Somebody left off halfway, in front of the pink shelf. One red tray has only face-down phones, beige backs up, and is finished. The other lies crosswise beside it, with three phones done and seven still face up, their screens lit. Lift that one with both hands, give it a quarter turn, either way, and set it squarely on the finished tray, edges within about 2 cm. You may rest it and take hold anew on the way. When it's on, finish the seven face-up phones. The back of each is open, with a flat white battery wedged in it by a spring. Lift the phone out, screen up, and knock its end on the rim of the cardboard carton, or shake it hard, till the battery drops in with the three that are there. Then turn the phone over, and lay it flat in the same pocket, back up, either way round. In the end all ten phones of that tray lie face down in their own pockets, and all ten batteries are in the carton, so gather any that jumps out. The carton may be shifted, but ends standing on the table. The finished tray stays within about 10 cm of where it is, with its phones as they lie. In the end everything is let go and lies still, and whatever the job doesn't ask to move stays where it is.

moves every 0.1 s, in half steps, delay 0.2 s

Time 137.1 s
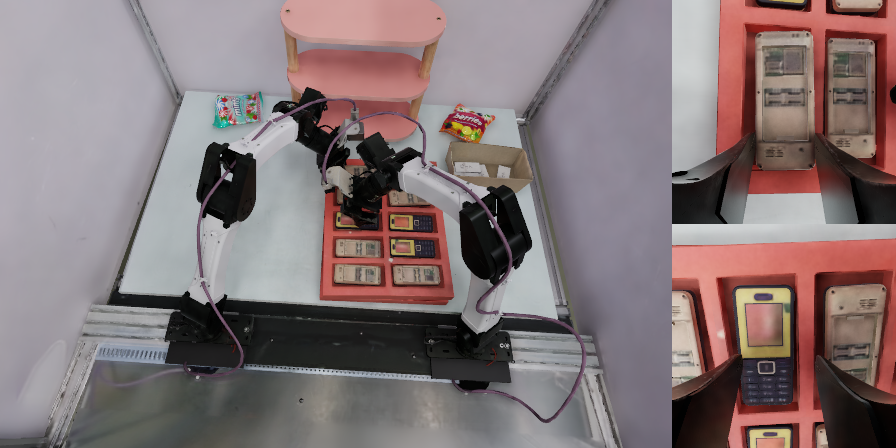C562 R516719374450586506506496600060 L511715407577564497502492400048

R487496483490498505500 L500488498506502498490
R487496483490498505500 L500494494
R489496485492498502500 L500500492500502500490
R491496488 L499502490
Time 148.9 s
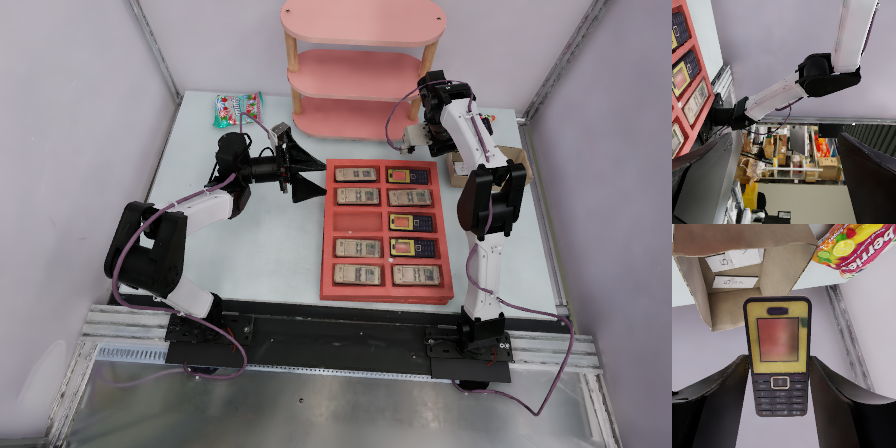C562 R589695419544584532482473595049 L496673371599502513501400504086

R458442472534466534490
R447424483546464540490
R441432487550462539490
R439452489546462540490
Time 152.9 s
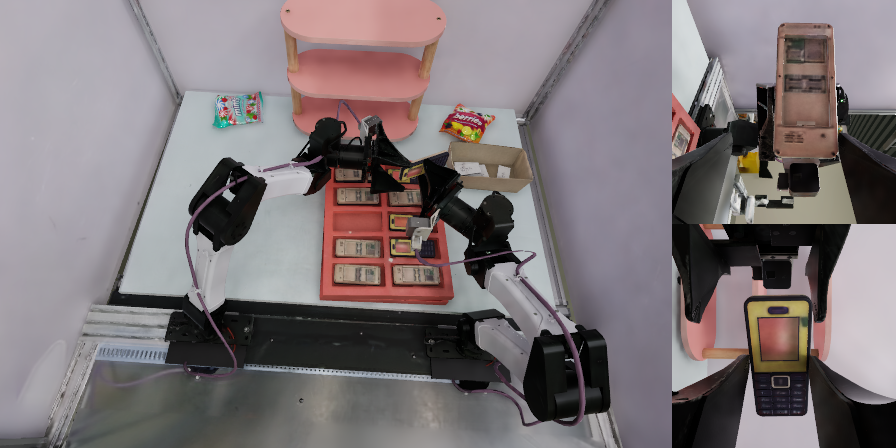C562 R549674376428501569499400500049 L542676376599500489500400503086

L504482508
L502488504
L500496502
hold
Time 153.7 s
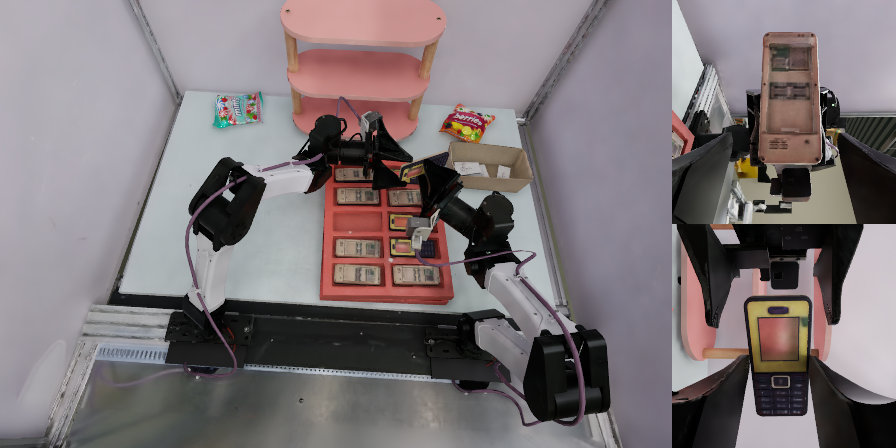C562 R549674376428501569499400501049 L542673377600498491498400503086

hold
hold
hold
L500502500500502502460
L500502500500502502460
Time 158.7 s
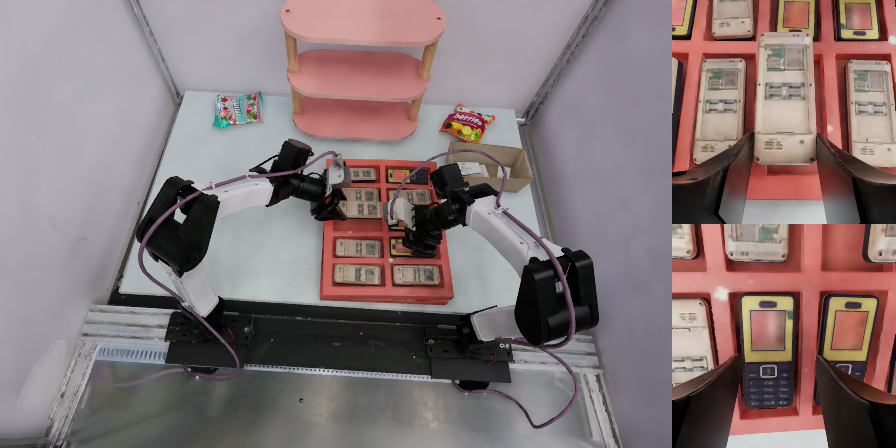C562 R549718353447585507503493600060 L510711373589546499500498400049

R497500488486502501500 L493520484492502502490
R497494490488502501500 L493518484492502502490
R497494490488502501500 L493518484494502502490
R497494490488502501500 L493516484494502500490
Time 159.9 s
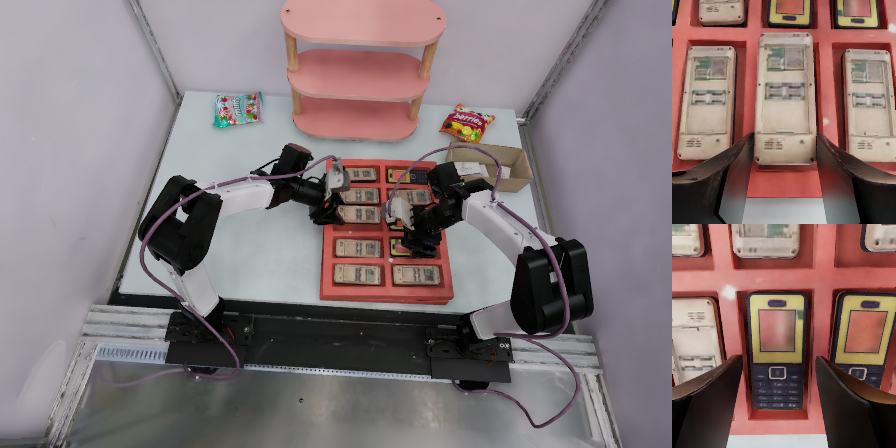C562 R549719351449586501504501600060 L509714371588547498500496400049

R496498502 L502496498
hold
hold
hold
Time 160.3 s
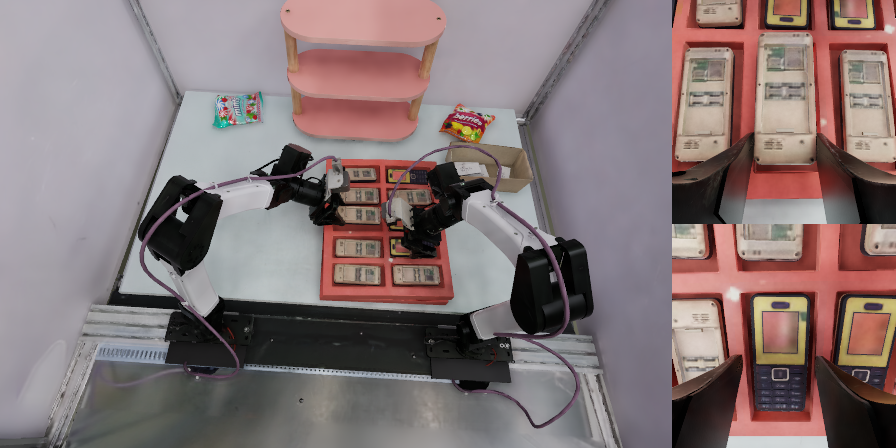C562 R549718351448585501503501600060 L509713371588546497499495400049

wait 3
R500506506502498500500 L500506500498500502490
R500512508502494498500 L500512500
R500520506498494498500 L500518500496500502490
R502526504496496496500 L500524500494500504490
R502530502494496496500 L500522500494500504490
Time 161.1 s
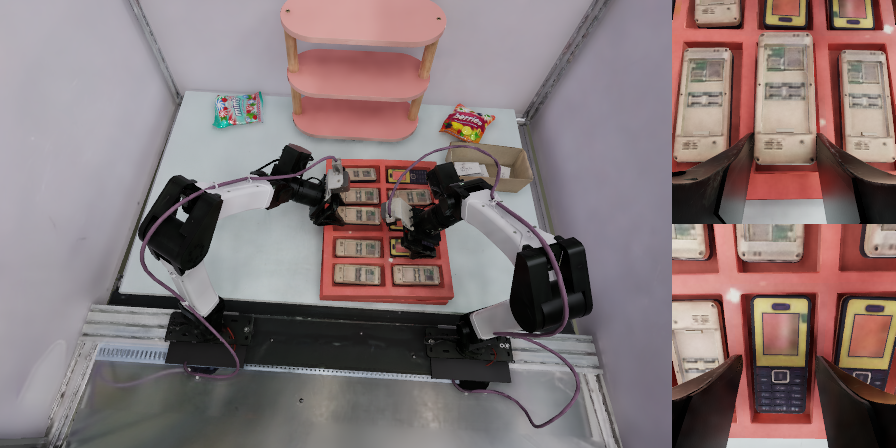C562 R549720351448586499503503600060 L509714371588547496499495400049

R504540498490498497500 L500520500494500504490
R502548498494500496500 L500510500
R502556498500502500500 L500504502
R502558500506502500500 L500500502500500500514
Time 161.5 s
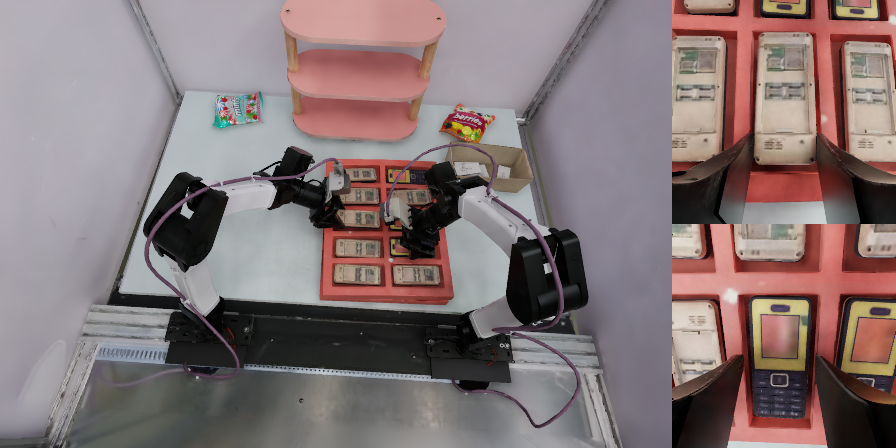C562 R549721351449586496503506600059 L509718371587548495499492400049

R502562500508502502500 L500500502500500500508
R502560500 L500500502500500500507
R502558500
R502554500500500498460 L500486504504498498500
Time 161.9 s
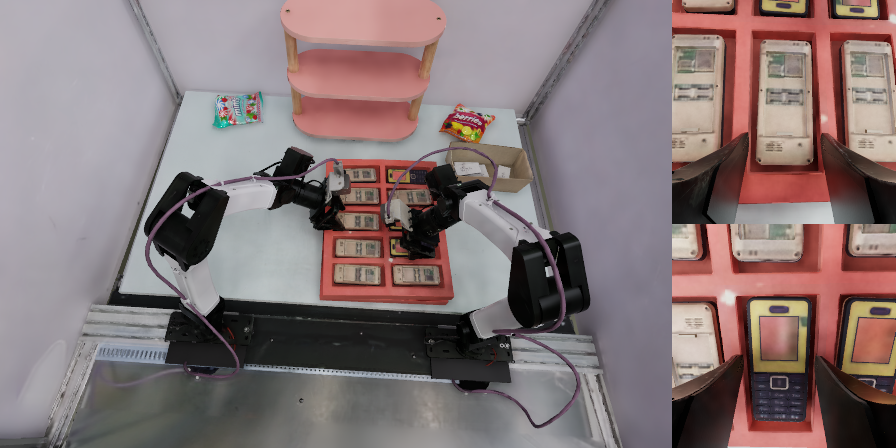C562 R549721351448585500504502600058 L509718370588548495498492400057

R502552502500500498460 L502470504508498496500
R502552494498498496460 L502444504514498491500
R502554492496498496460 L502418506519498489500
R502522494498498498460 L490420507507494486530
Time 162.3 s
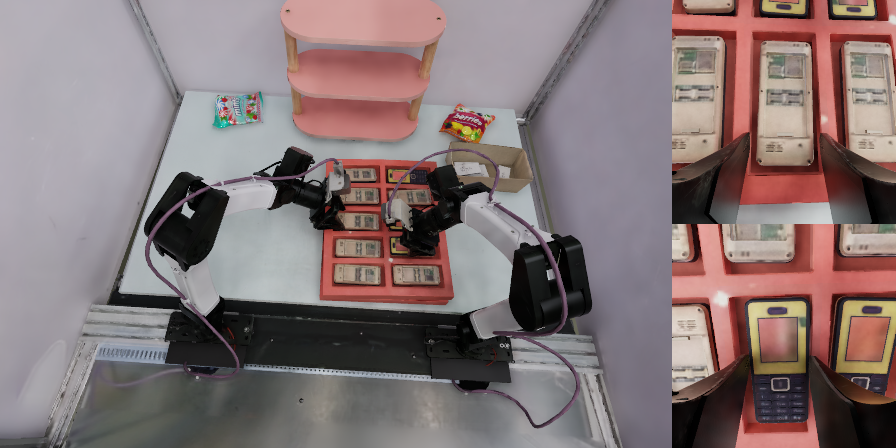C562 R549721352447585503505500600049 L509717371588547495498493400056

R502492494 L478438505489492487530
R502478494 L472464504477490489522
R502456492498500498490 L464478504468488492500
R502434492 L464478500462488492500
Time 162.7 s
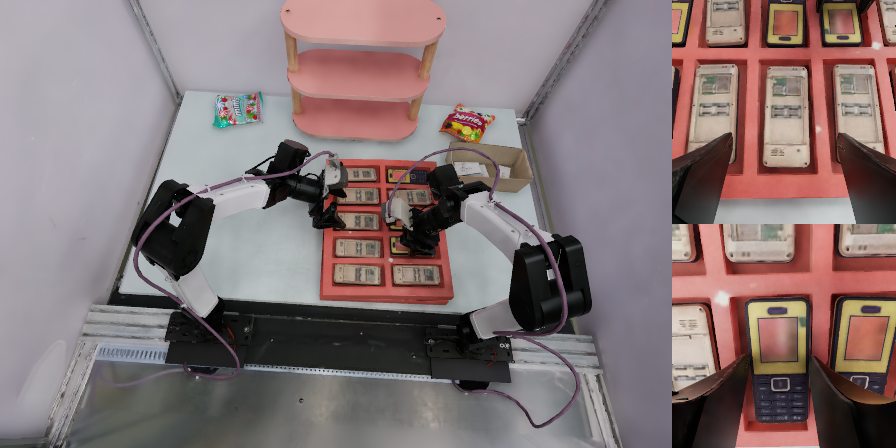C562 R548720352447585502505501600049 L508707371591541497500494400086

R502422492502500498490 L468480494462490492500
R530434494505498490490 L464474492457488490500
R559452489507496480490 L462470492451488489500
R584468495506496470490 L457466490447486487500
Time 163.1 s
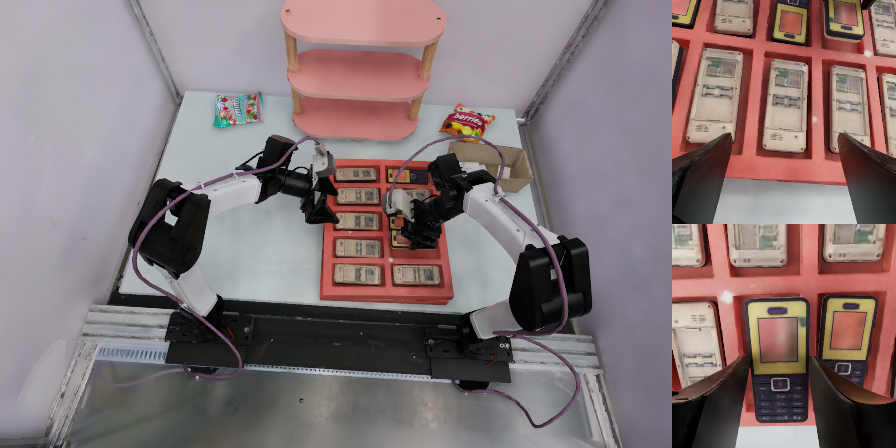C562 R548711354447585503505499600049 L503705373593536497505479402086

R599474509508496462490 L455462490443486487500
R598472529510494459490 L459458486441486487500
R592474539510492457490 L461454484441486485500
R585482549508492458490 L467448484441486485500
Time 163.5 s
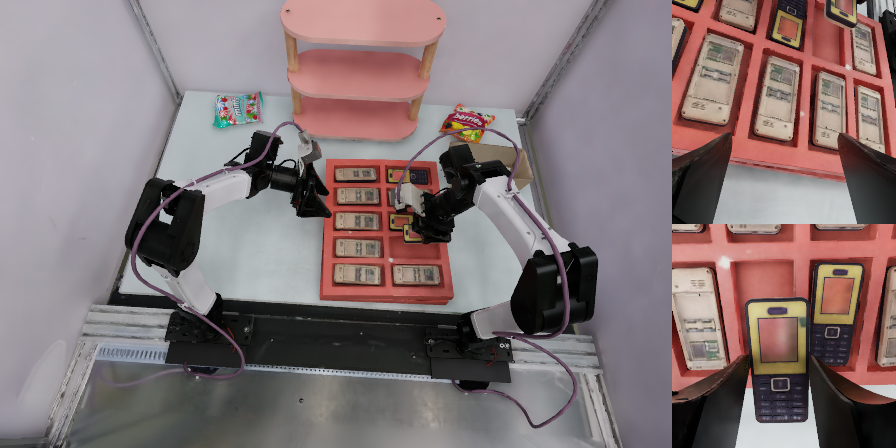C562 R557705356456590506504495600049 L497702374596529496510456411086

R581488554506492456490 L469444484441486485500
R575486558506494456490 L475440485443486485500
R572482564508494456490 L477440485445486485500
R568482566508494456490 L483438487445486485500
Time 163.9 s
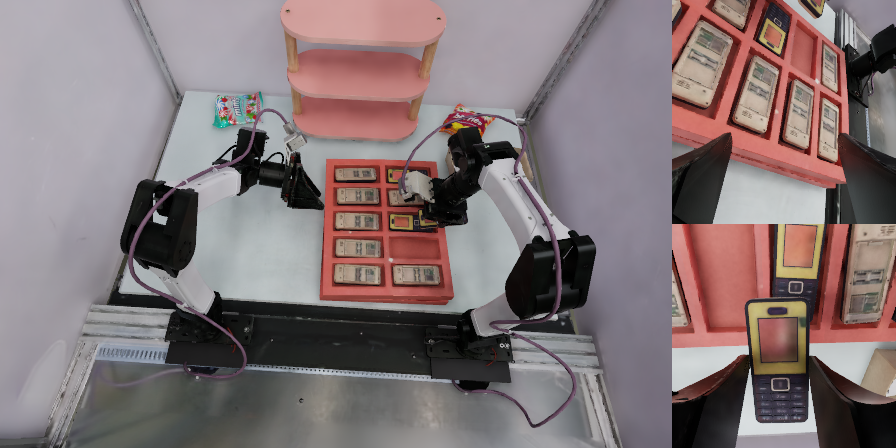C562 R566702366470595509499490600049 L493696373598522497513432427086

R566482569507496454490 L489436489445484485500
R564484571507496454490 L496434492447484485500
R562482573507496454490 L500434494447484485500
R556482573507496454490 L504434498447482485500
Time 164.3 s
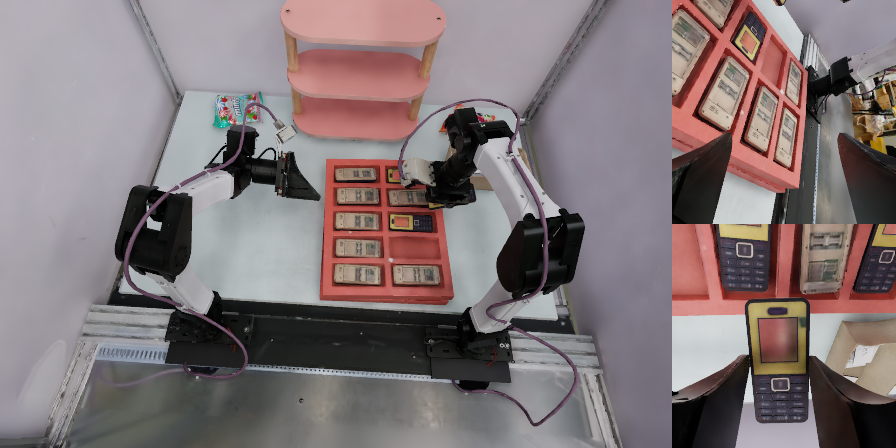C562 R571700378485598513495486599049 L492689372599514498512415449086

R554480575507496454490 L508434500447482485500
R552480575507496454490 L512434499449480485500
R548480576507496452490 L518434501449478485500
R544480574507494452490 L520436505449476485500
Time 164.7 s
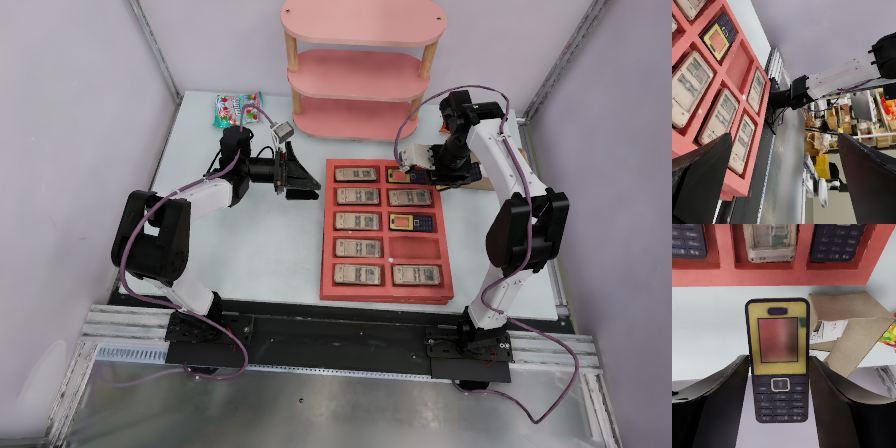C562 R576698392499598518492482598049 L492682371600508501508404475086

R542480574507494452490 L526438505449476485500
R537482546504496462490 L521452509463478488500
R538482542504496462490 L511466511478480493500
R536482536502496464490 L503478514492484494500
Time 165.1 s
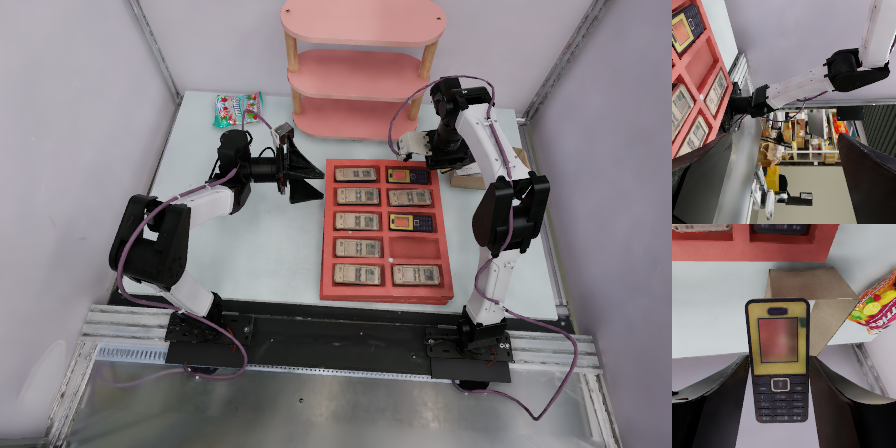C562 R579697405513597522488479597049 L496676369600503505503400499086

R534480544504496464490 L501486512498486496500
R530484530502496468490 L501490510500488498500
R529488520500496470490 L501492510500488498500
R529486514500498472490 L501492510502490500500
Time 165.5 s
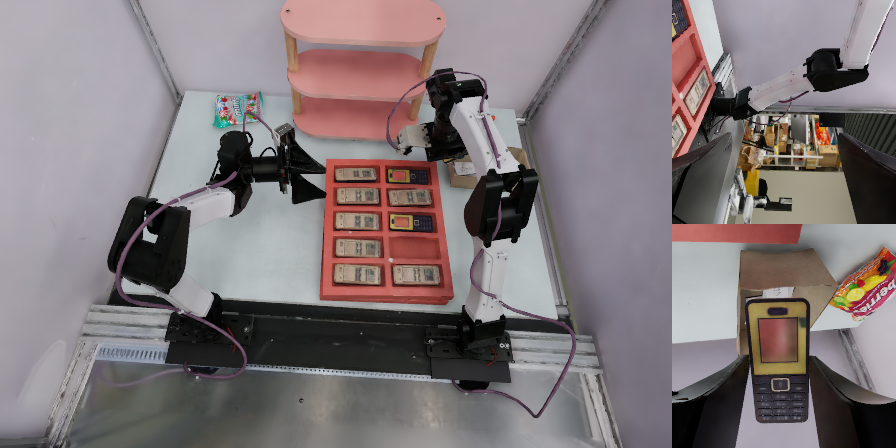C562 R581697412522595524485479596049 L496674370600502507501400504086

R529484518502498472490 L500494506502492500500
R529486518503498474490 L502496504
R529488516503498474490
R527486517503498474490 L502504500
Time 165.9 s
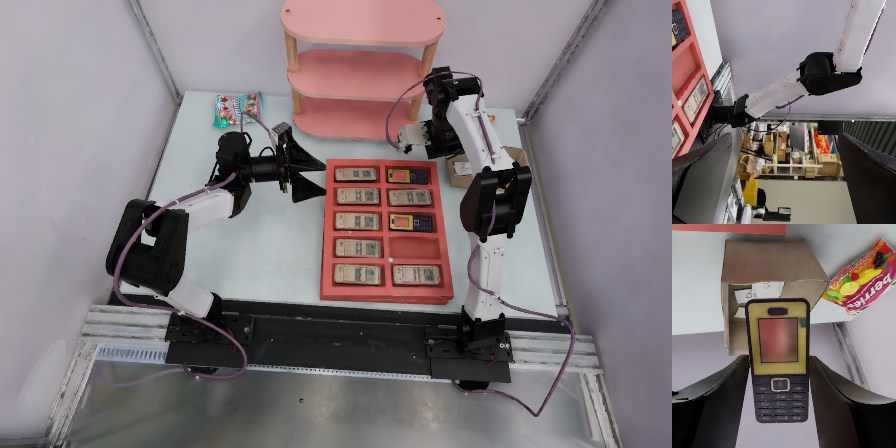C562 R583698414526593525483479596049 L496672371599501512501400503086

R527484519505498474490 L500504498
R527484519505498476490 L500504498
R525482513503498478490 L500504498
R523480509505500480490 L500504498
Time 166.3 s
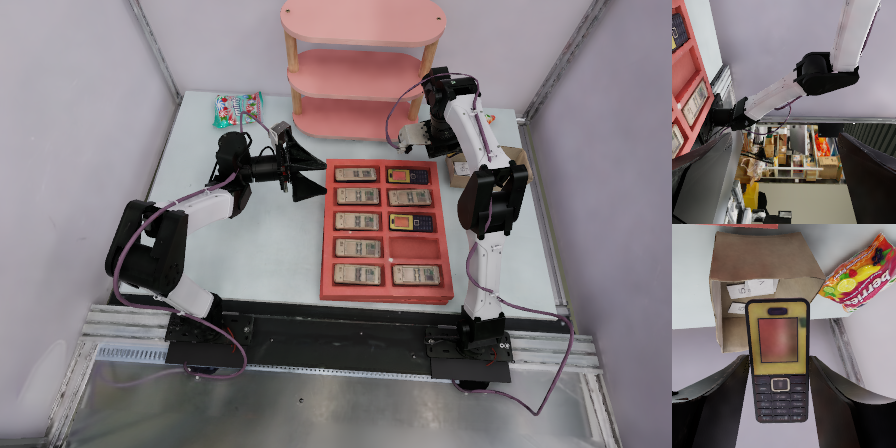C562 R584698416530592525481480596049 L496672371599501513501400503086

R520480507505500482490 L500504498
R520482503503500482490 L500504498
R520482503503500484490
R520482503503500484490
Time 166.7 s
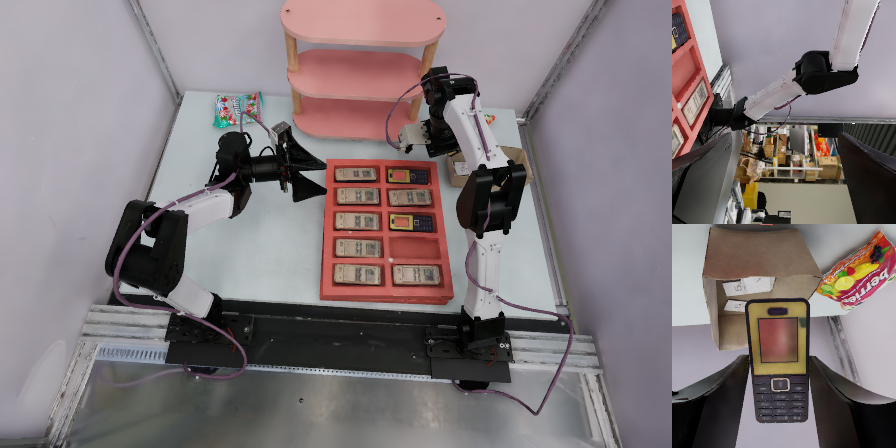C562 R584698417531592526480480596049 L496672371599501513501400504086

R518484503503500484490
R514486501503502488490
R510488501504502492490
R504492502
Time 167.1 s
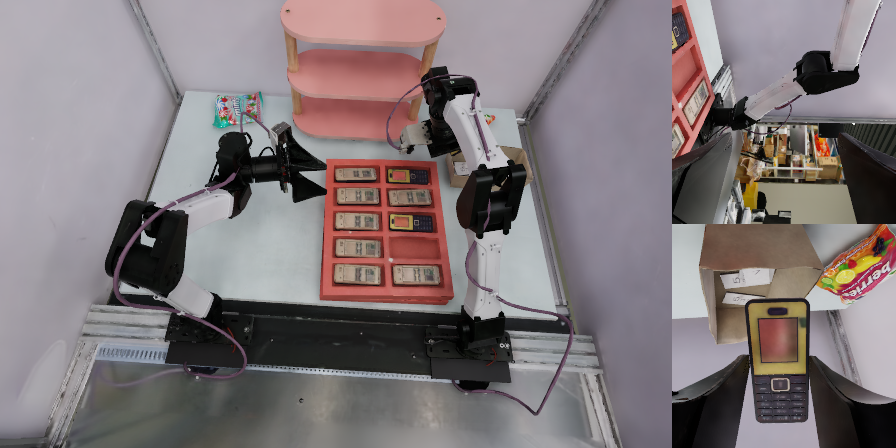C562 R586697417535590526479481596049 L496673371599502513501400504086

R500494502
hold
hold
hold
